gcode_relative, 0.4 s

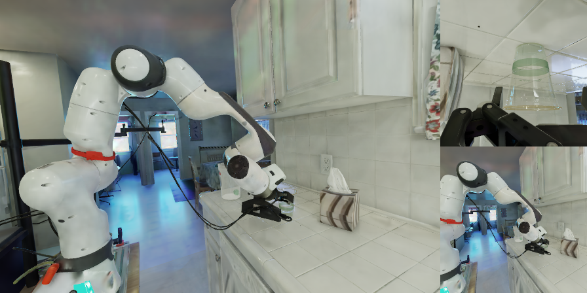R 657 -61 97, 75 33 -57, -41 91 -1, 87. Camera 141 -602 388, 44 90 -7, 89 -44 -7

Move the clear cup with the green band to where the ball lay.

G91 G1 X6.9 Y-2.7 Z-9.2 A0.6 B-2.0 C-0.4 S87.6
